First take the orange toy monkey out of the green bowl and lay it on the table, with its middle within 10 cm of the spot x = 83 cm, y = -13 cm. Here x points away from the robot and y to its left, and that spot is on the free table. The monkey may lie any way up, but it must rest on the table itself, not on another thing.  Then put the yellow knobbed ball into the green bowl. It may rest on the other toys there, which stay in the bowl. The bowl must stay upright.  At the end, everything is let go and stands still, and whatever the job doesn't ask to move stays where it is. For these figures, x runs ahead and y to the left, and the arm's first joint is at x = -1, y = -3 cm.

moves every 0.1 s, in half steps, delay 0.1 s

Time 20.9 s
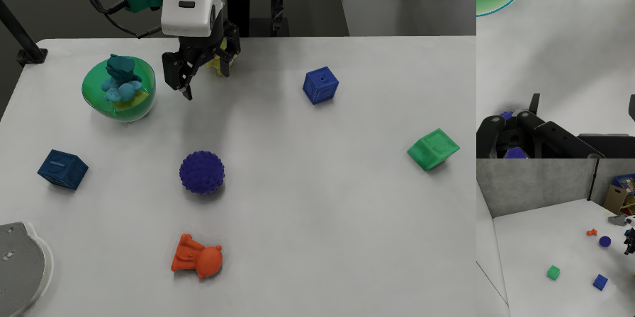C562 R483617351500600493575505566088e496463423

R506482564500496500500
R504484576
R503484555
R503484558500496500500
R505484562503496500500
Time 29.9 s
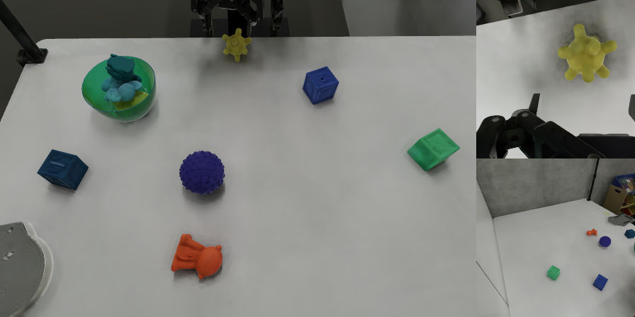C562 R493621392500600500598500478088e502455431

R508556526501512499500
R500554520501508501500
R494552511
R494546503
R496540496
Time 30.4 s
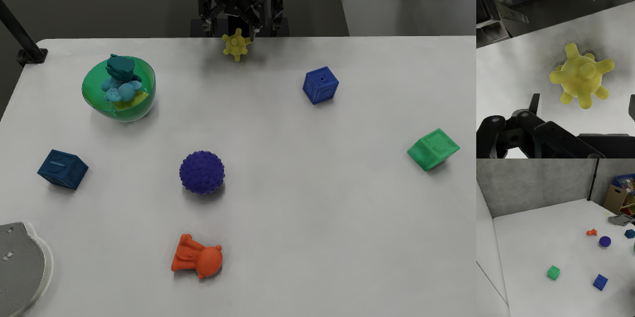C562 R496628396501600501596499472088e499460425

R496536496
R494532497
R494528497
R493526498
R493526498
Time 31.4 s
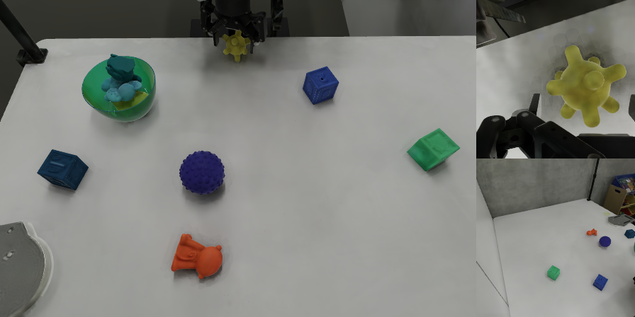C562 R496636396501600502595499470088e497468417

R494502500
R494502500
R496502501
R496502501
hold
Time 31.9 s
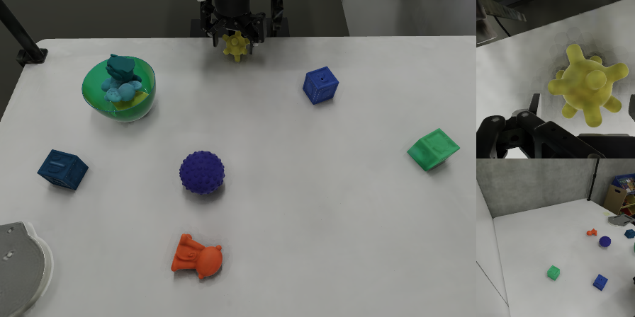C562 R495636396500600501595500470088e496468417

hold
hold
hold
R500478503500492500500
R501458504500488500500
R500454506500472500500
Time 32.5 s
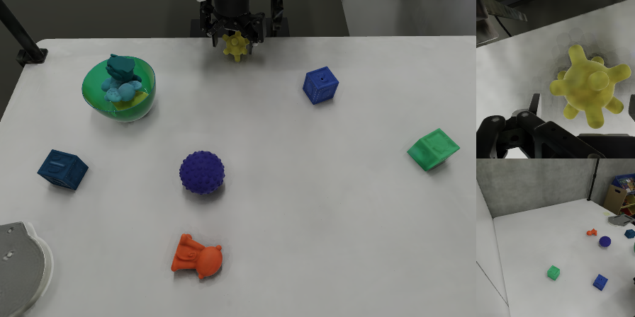C562 R495636396500600501596500471088e496468417

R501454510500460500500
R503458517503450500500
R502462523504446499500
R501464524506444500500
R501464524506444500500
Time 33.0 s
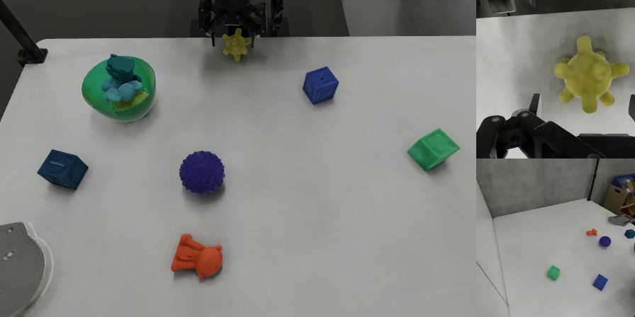C562 R495632394501600498600499500088e497464421

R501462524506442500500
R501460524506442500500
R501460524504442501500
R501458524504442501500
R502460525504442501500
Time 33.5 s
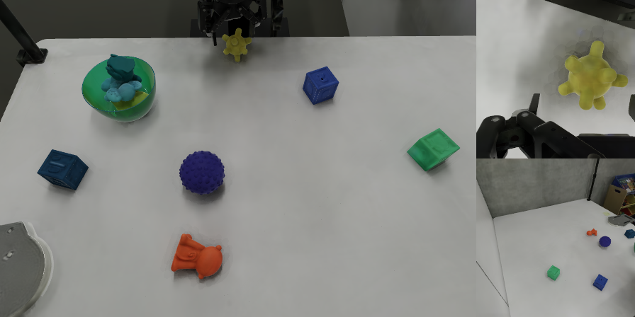C562 R495629395501600499595500531088e497461424

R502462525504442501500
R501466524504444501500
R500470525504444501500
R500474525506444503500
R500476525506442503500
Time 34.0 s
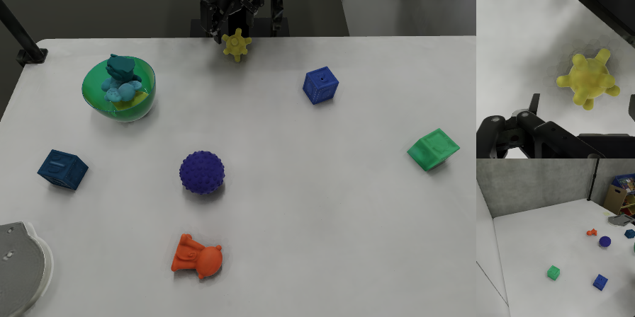C562 R496626396501600498576500565088e497459427

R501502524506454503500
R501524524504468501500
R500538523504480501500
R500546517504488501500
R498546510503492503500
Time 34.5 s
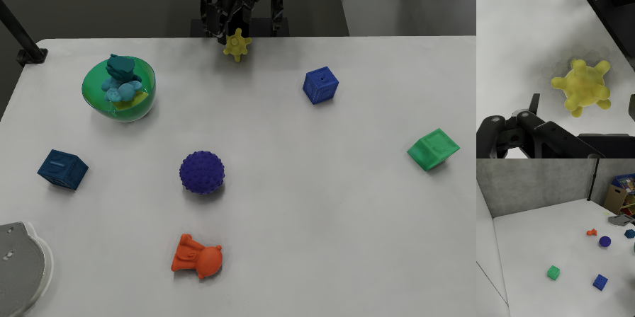C562 R496628399501600500563499578088e497460425

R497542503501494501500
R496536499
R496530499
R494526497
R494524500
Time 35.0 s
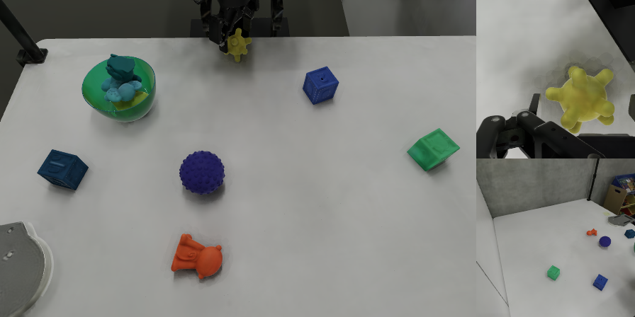C562 R496635400502600501562498579088e496467418

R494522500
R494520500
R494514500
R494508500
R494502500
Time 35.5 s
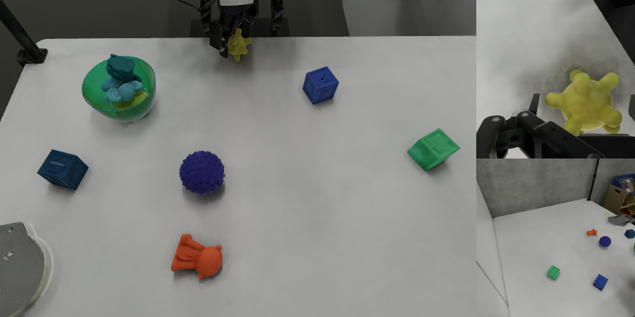C562 R496638400502600501562498579088e496470416

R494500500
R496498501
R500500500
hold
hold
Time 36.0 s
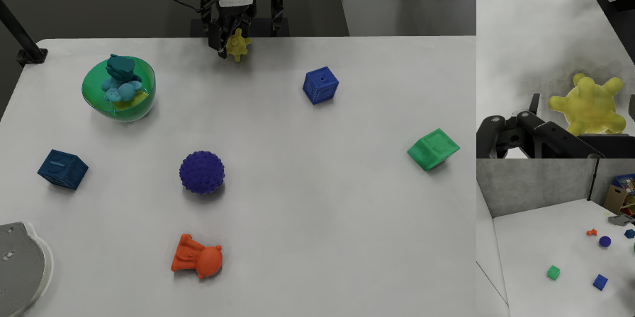C562 R495638400501600501559499580088e497470415

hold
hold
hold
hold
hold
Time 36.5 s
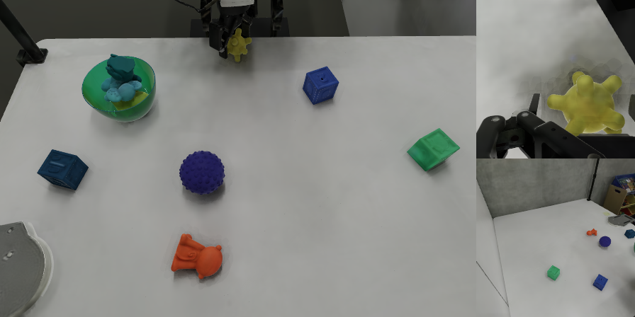C562 R496638400501600501560499580088e497470415

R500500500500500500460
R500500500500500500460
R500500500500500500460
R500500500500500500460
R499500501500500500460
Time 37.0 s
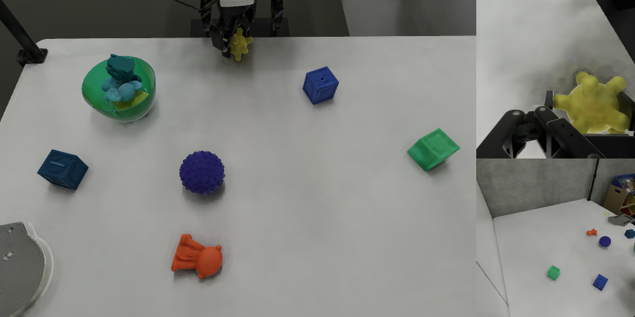C562 R496638399501600501560499580056e497470415

R500500503501500501460
R500500503501500501460
R500500503501500501460
R500500503501500501460
hold
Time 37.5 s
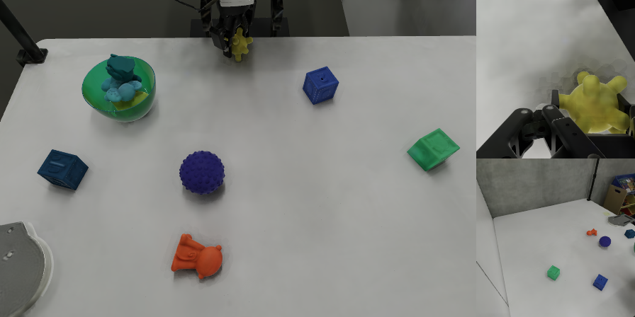C562 R496638399500600500560499580054e498470415

hold
hold
hold
R500470503
R500440503
R485402490
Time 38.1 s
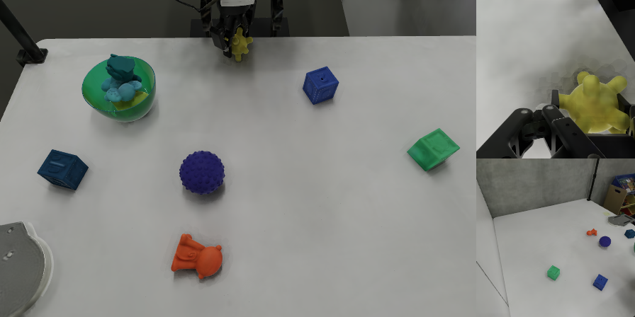C562 R496638399500600501560499580054e498469417

R471370475500498500490
R450376460499492499490
R434396452499486499490
R423422452499480499490
R441450468500484497490
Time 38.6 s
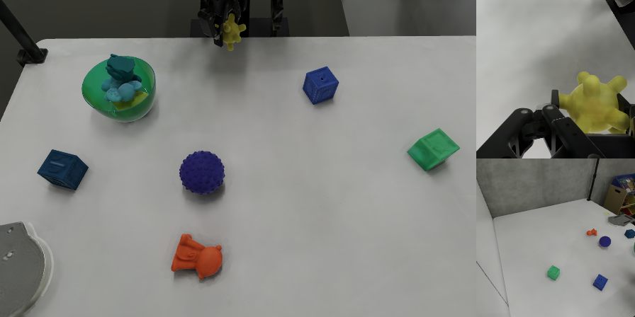C562 R488622392499600501558499581054e495456430

R444466460500484497490
R441472451500482497490
R432472438499480499490
R444476451499482499490
R440476450500482500490
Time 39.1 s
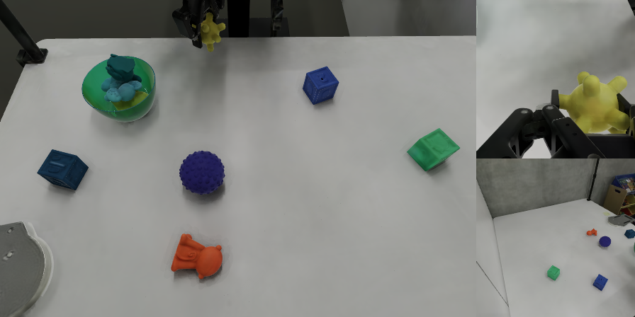C562 R478617384500600501553499585054e489454435

R439476445501482499490
R430476437501480499490
R443482450501484499490
R439484448500484497490
R437486444500482497490
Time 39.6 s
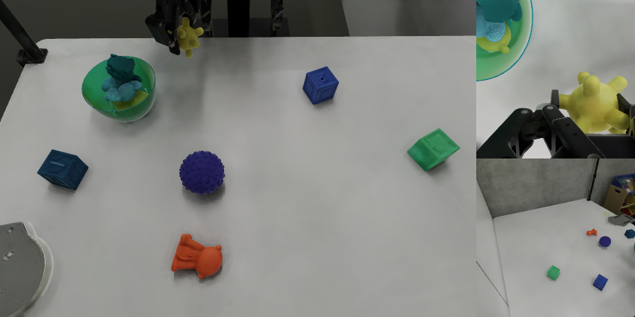C562 R469614376500600501548499588054e485454436

R429484435500480497490
R441488448500484497490
R439488445500484497490
R437490444500482497490
R436488440500480497490
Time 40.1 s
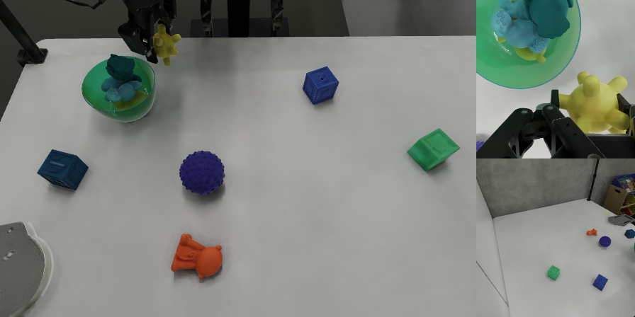C562 R458611366499600501541499591054e480457435

R443490447500482497490
R448496453500484497490
R454502458500486497490
R458506463500488497490
R462506467500488497490
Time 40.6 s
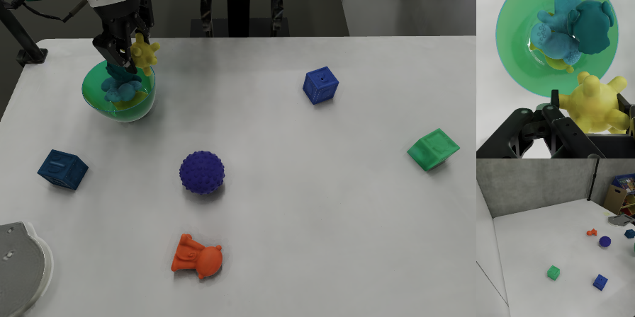C562 R449610359499600501536500593054e477460432

R467506471500488497490
R468504475500490497490
R471502478500490497490
R472500480500490497490
R472500480500490497490
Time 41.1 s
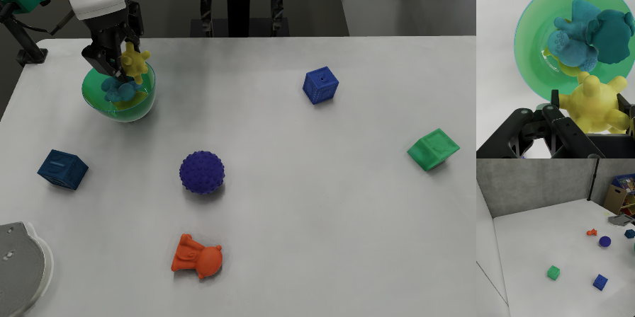C562 R446611355500600501533499594054e475462430

R475498483500490497490
R479498487500492497490
R482498490500492497490
R486498491500492497490
R487496493500492497490
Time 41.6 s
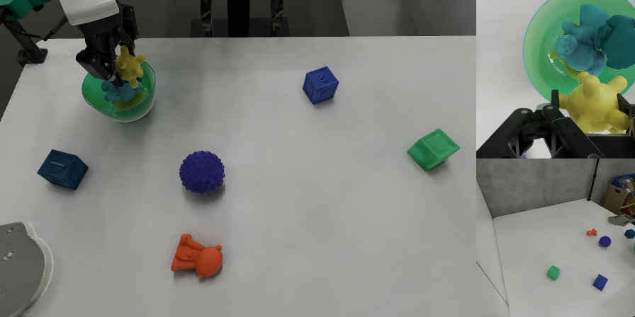C562 R444611354500600501532499595054e473464429

R489496494500494497490
R487496496500494497490
R486496497
R490498498
R496500499
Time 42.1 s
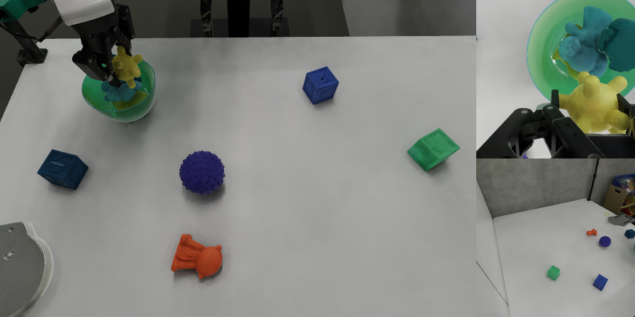C562 R443611353501600501530499595054e472464430

hold
R504500499
hold
hold
hold
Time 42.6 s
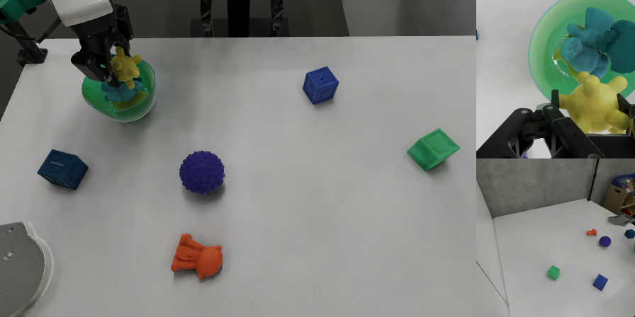C562 R443611353501600501529499596054e471465430

hold
R497518497
R496532493
R493542490
R492542489
R490538487
R489532489
R489528489496502504490
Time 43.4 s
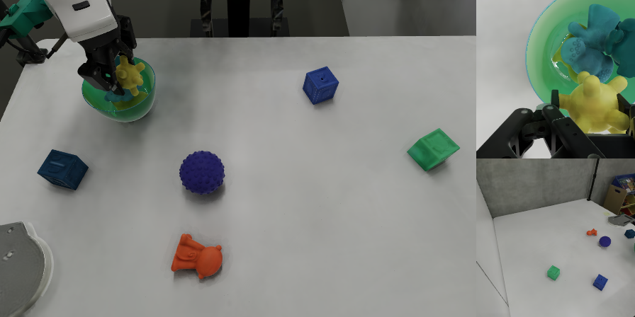C562 R443617352503600503528496596054e469468427

R489526489496502504490
R492526489494502506490
R492526489494502506490
R493524490496502504490
R493518490497504506490
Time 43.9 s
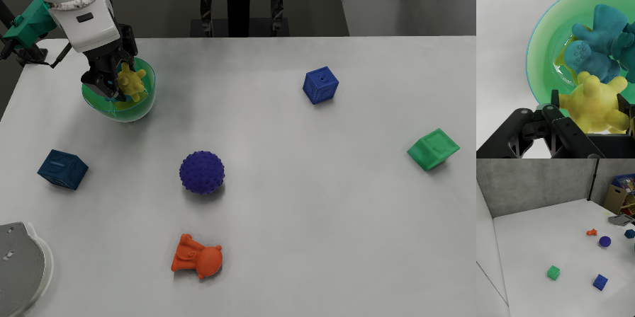C562 R442621352503600503528497596054e468471425

R492512491497504506490
R493510493497504506490
R494510494497504506490
R493510496496504504490
R496508496496504504490
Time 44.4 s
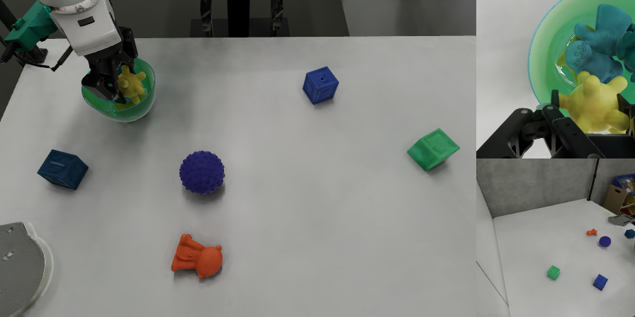C562 R442621351502600502528497596054e468471424

R496508499
R499504501
R501502504
R500502506
R501500507
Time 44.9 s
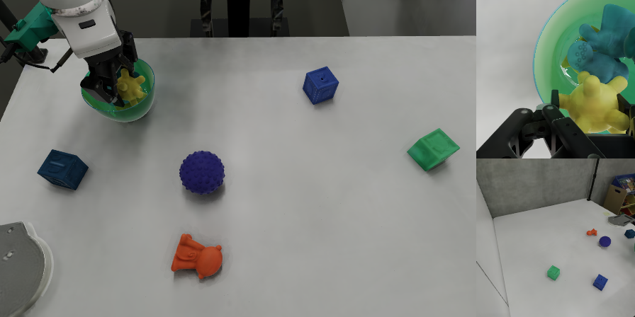C562 R441622350500600501530499596054e469472423

R501500507
R503500506
R503500506
R503500506
R503500506
R504500504
R503498503
R503498503
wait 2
R501498501501500499522
R501498501501500499522
R501498501501500499522
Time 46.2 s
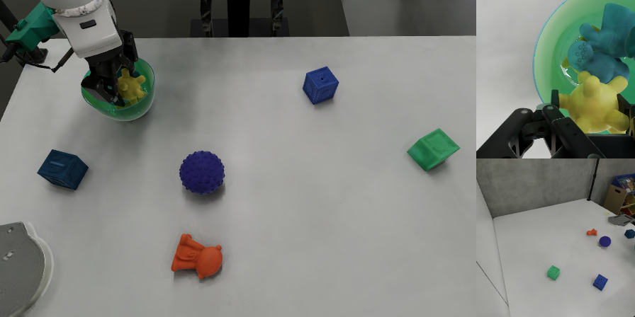C562 R442623351500600501530499596058e468472423

R500496500500500500514
R496492493500500500505
R497492491
R497492491
R497492491
R496492493
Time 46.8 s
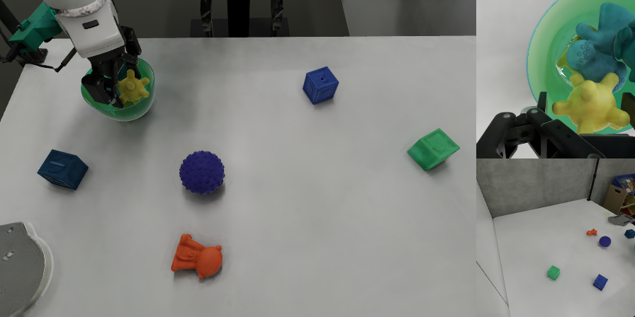C562 R442623352500600501530499596076e468472423

R499496496
hold
hold
R503484500
R503466500
